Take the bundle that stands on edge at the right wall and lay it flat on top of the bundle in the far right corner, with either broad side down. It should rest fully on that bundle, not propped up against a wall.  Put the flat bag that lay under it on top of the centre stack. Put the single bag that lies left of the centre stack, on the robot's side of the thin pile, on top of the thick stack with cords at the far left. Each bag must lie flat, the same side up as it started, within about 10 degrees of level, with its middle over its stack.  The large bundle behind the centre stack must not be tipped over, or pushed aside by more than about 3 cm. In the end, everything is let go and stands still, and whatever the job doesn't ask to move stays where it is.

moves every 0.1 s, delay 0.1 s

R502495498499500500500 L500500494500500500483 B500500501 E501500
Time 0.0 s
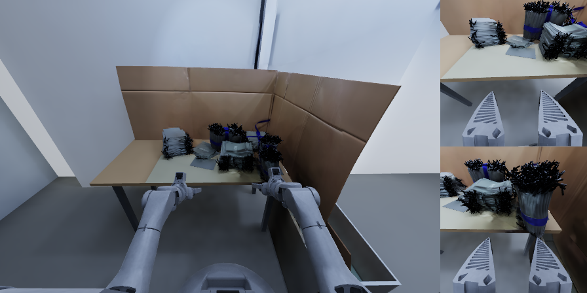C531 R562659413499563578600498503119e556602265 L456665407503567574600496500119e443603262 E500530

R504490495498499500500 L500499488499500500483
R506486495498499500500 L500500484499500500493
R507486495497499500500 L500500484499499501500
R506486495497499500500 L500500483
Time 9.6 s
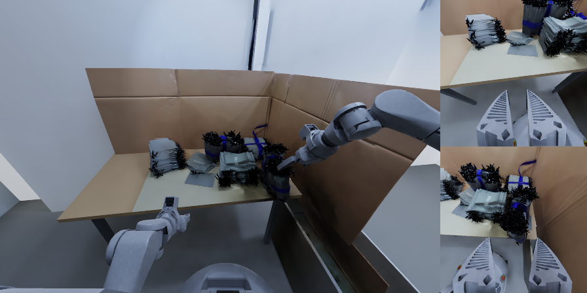C531 R582613387493586551599499515119e624555279 L454663362500573568600500500049e440606226 E500530

B520510494
B520510494
B520511494
B520511493
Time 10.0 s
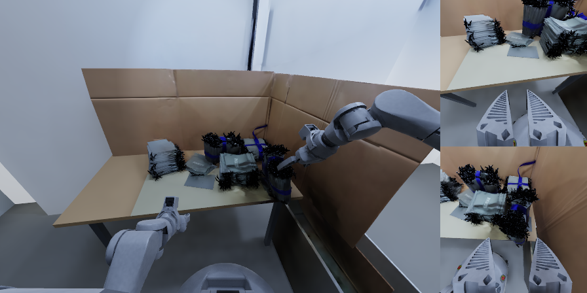C530 R580610390492586551599499517119e624552282 L453660362499573568600500502049e441603226 E500530

B520511493
B520511493
B519511494
B519511494
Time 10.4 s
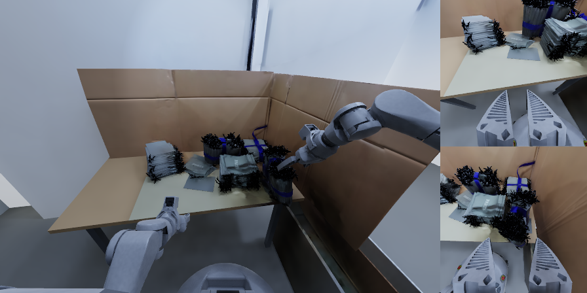C530 R583610389493586551599499517119e626552281 L456660362499573568600500502049e443602226 E500530

B519510494
B520510494
B520510494
B520511494
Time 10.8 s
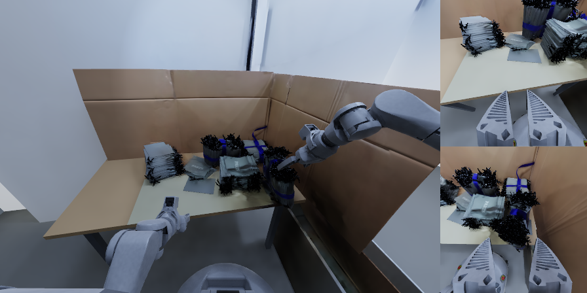C531 R579613388492586551599499517119e622555280 L452663361499573568600500502049e439605225 E500530

B520511493
B520511493
B519511493
B519511494
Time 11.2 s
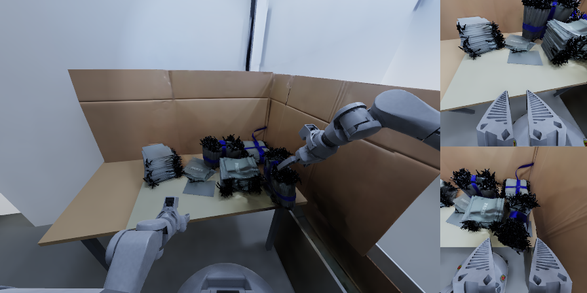C530 R584610390492586551599499517119e627552282 L457660363499573568600500502049e444602226 E500530

B519510494
B519510494
B520510494
B520511494
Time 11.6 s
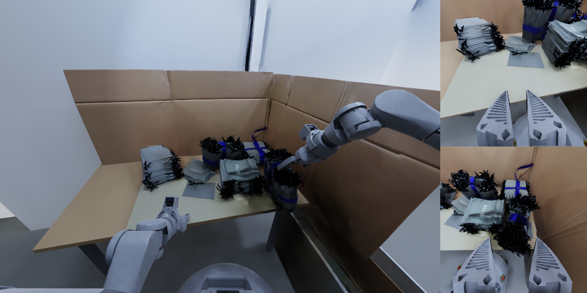C531 R580612390492586551599499517119e624555282 L453662363499573568600500502049e441605226 E500530

B520511493
B520511493
B520511494
B520511494
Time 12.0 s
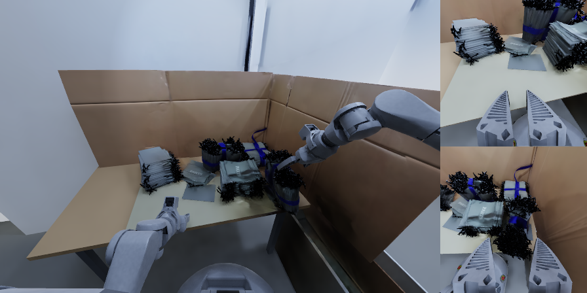C531 R581612390492586551599499517119e625554282 L454661362499573568600500502049e442604226 E500530

B519511494
B519511494
B519510493
B519510494
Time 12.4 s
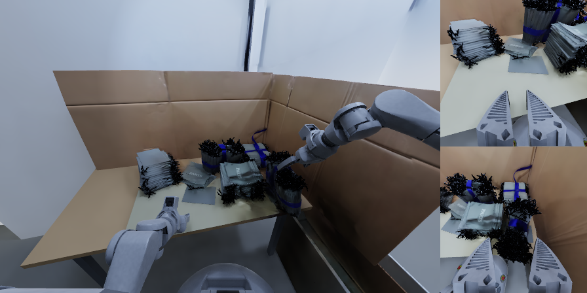C530 R584612393493586551599499517119e627554285 L457662366499573568600500502049e444605230 E500530

B520510494
B520511494
B520511494
B520511493
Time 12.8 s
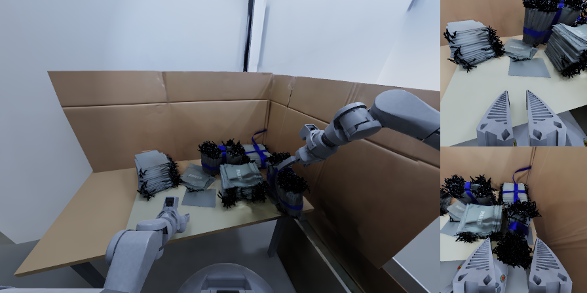C531 R582612388493586551599499516119e625554280 L455662362499573568600500501049e441604226 E500530

B520511493
B519511494
B519511494
B519511494
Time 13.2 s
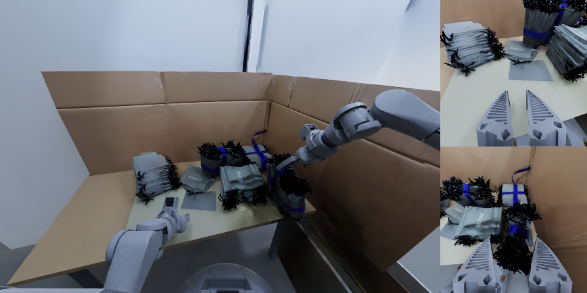C531 R580612390493586551599499517119e623555282 L453662363499573568600500502049e440605226 E500530

B519510494
B520510493
B520510493
B520511494
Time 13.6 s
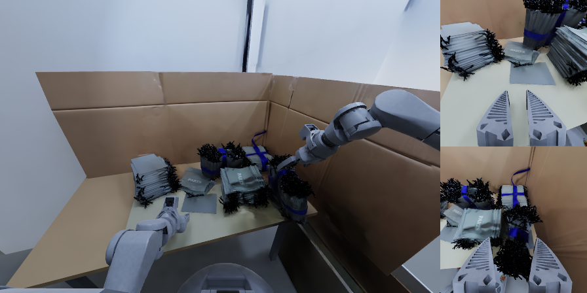C531 R580612390493586551599499516119e623554281 L453662363499573568600500501049e440604227 E500530

B520511494
B519511494
B519511494
B519511494
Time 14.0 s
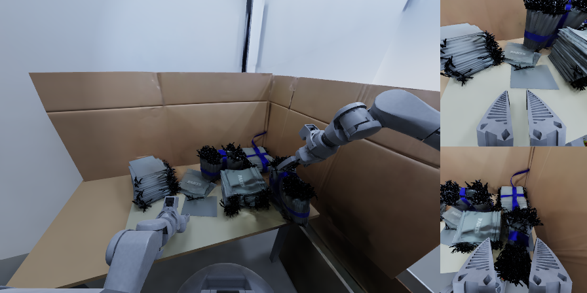C530 R582610396493586551599499516119e625553288 L455660369499573568600500501049e442603233 E500530

B519511493
B519511493
B515508495
B511506497
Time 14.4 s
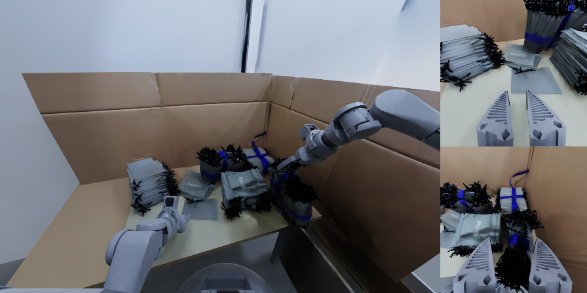C531 R578608390493586551599499517119e622551282 L451658363499573568600500502049e439601227 E500530

B506504499
hold
hold
hold
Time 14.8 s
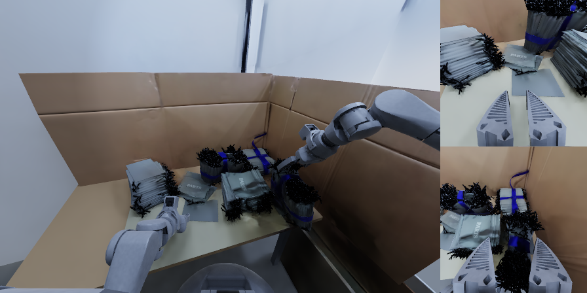C530 R577612389492586551598499518119e622554282 L451662360498573568600500503049e440604224 E500530

hold
R507513505494503499500
R513526509488505497500
R507516510492503498500
R502514511495502499500e490493519
R506527508493503499500e489494518
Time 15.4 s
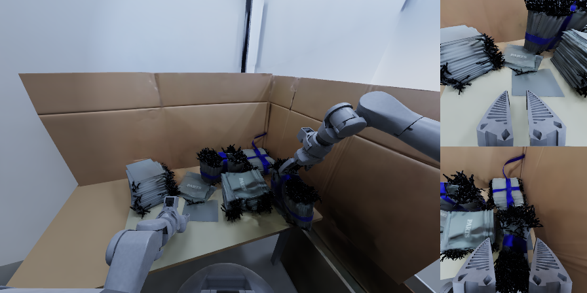C530 R581621390497591540599498513119e616556290 L451662360498573568600500503049e440604224 E500530

R507523513497503499500
R500521508
R497524501
R499516500e503495500
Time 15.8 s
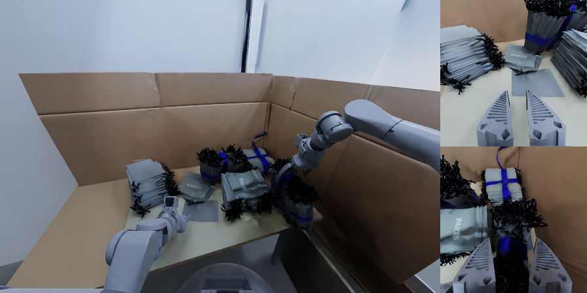C530 R583630393499593537599497511119e614556293 L451662360498573568600500503049e440604224 E500530

R499513500e504491500
R502504507
R502507504
R501509500
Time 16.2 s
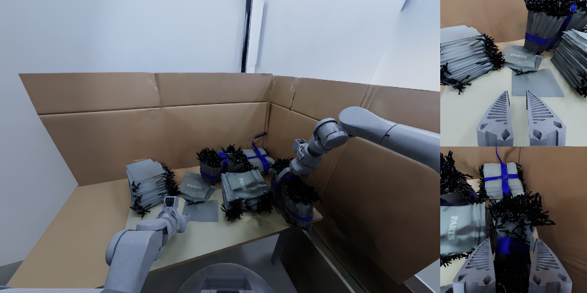C530 R583636393499593537599497511119e615555293 L451662360498573568600500503049e440604224 E500530

R500510499
R500509500e501496502
R499508500e501495502
R501500505
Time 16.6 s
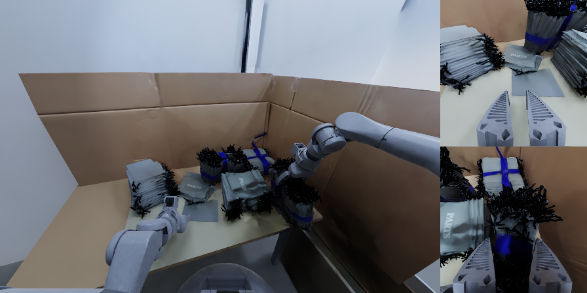C530 R583640392499593535599497511119e615556292 L451662360498573568600500503049e440604224 E500530

R501502503
R501505500
R501504500499501500460
R501503500499501500460
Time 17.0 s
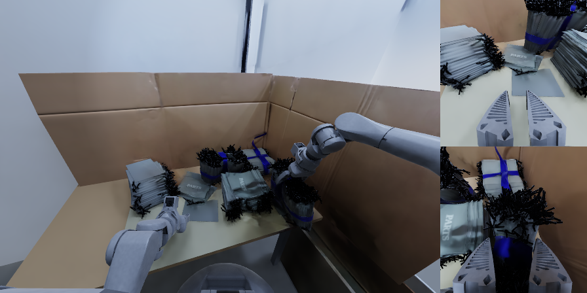C530 R583640393499593536599497510109e615555292 L451662360498573568600500503049e440604224 E500530

R499501500499500500460
R498501499500499500460
R498501499500499500460
R499501499500500500460
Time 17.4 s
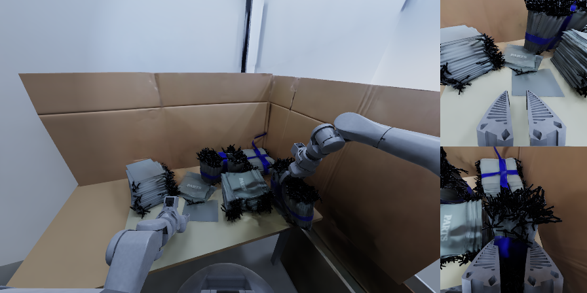C530 R583641394499593536599497510080e615555293 L451662360498573568600500503049e440604224 E500530

R500501499500500500460
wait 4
R499480500
R499459501
R498444508502503501490
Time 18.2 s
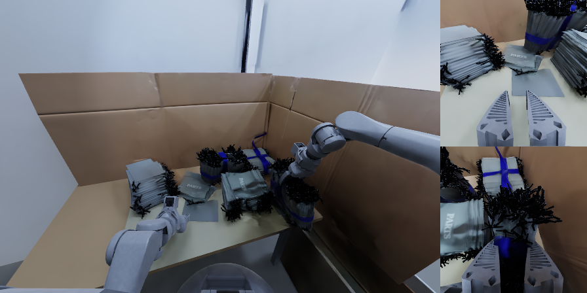C530 R582638392499594535599498510080e615554293 L451662360498573568600500503049e440604224 E500530

R498441513504506501490
R496443515505508501490
R495442517505509501490e505468507
R493443516505509501490e508452505
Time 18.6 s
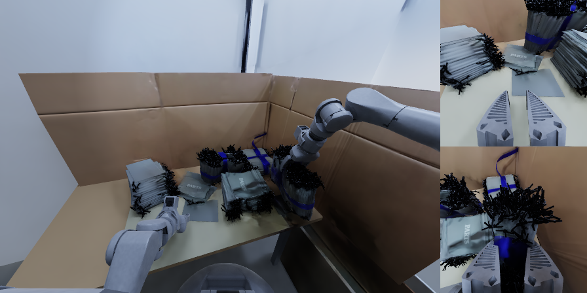C530 R580619394500593536600500502080e616546295 L451662360498573568600500503049e440604224 E500530

R494433522507509501490
R498444523508506501490
R500467516506502500490
R501491504
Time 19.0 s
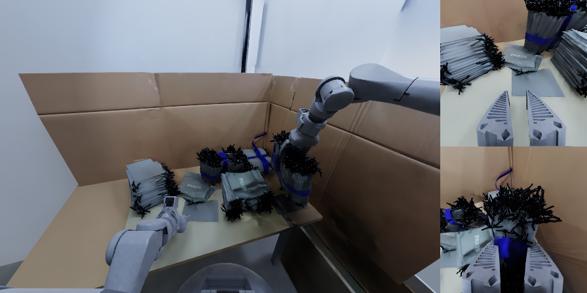C530 R577602398502591541600501493079e618532296 L451662360498573568600500503049e440604224 E500530

R502496502
R502497502
R502497503
R502498502
R502498501
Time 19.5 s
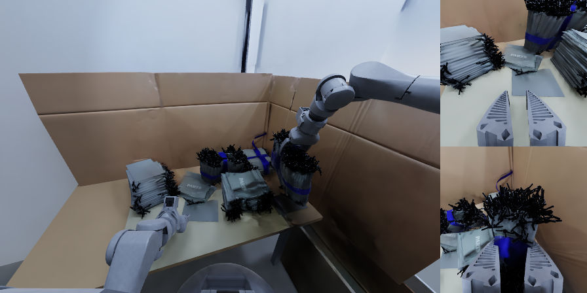C530 R577601399502591542600501493079e618532296 L451662360498573568600500503049e440604224 E500530

hold
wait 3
R499497502502506506490
R497494504504511511490
R495494503505513514490
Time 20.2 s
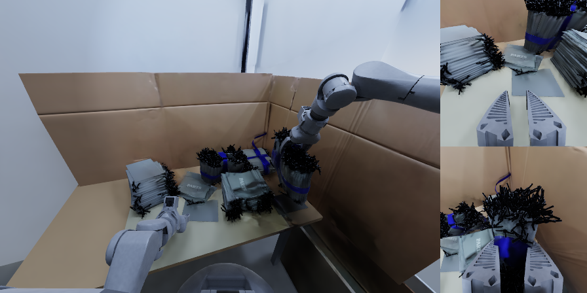C530 R578599400500590544599506488079e619532294 L451662360498573568600500503049e440604224 E500530

R496495502505514514490
R497495502505514515490e514498476
R496495503505513515490e512497477
R497487507507513514490
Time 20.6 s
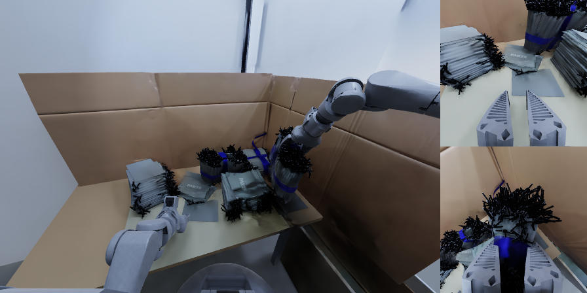C530 R576598401492586550592526471079e624533286 L451662360498573568600500503049e440604224 E500530

R497488507507513514490
R497497503506513515490
R497497505506512515490
R498499505506512515490
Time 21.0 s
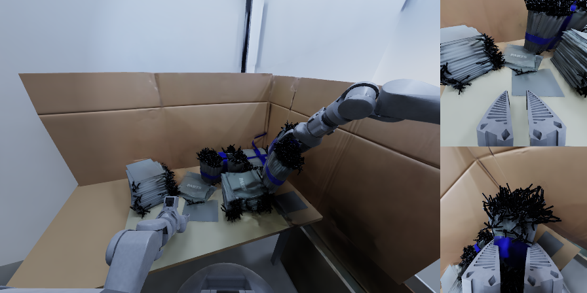C531 R575593404485577562577549458079e628535276 L451662360498573568600500503049e440604224 E500530

R498500505506512514490
R498500505507511514490
R497500507508511515490
R498501507508511515490
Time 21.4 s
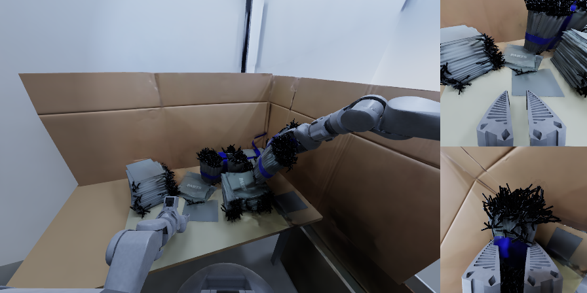C531 R574593406482569570561564453079e630537270 L451662360498573568600500503049e440604224 E500530

R498493510510510515490
R498474520515511517490e501489489
R500466525517513518490e500495493
R501472522514512515490
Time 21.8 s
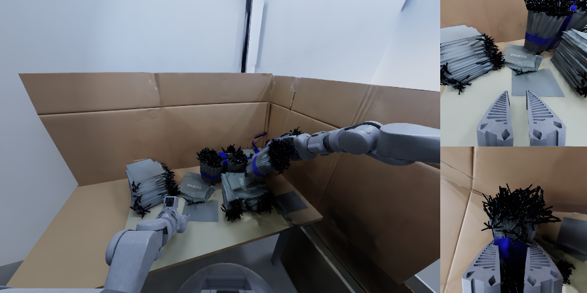C531 R574595409480555581535581454079e630535266 L451662360498573568600500503049e440604224 E500530

R498488515511511514490
R495506516508510512490
R493507525509509511490
R492507533509506508490
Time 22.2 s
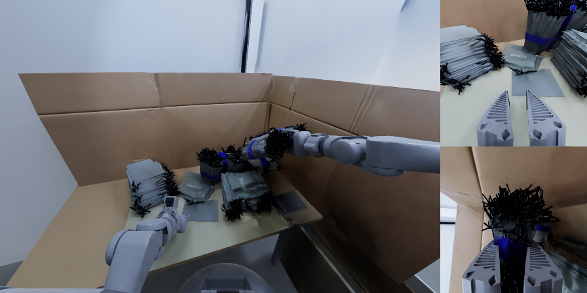C530 R573590417484540590516591462078e630536269 L451662360498573568600500503049e440604224 E500530

R493524532507507508490e484560522
R496542531504508508490e479561524
R493540535505508508490e473560527
R492541535505507508490e469554526
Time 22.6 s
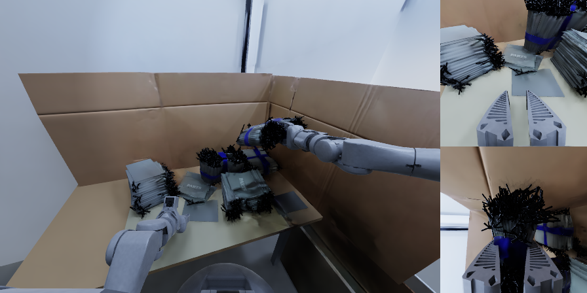C530 R572586431489527596506596473078e625549278 L451662360498573568600500503049e440604224 E500530

R488538530504505506490
R489518518503502504490
R489503523505503504490
R492503531507504505490e466534515
